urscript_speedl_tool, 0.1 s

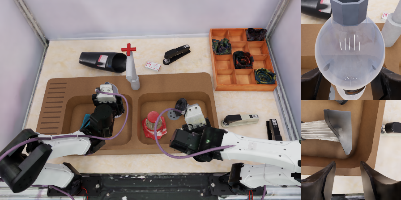R 148 852 325, 11 69 71, 93 -32 17, 42. L -194 841 494, 1 17 99, 100 -1 -1, 55. Camera 964, -4 87 49, 100 5 0

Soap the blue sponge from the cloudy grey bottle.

speedl(in_tool([0.000, 0.000, 0.000, 0.00, 0.00, 0.00]), a=5) # right
rq_move(131) # right
speedl(in_tool([-0.026, 0.000, 0.003, -0.01, 0.03, 0.03]), a=5) # left
rq_move(125) # left
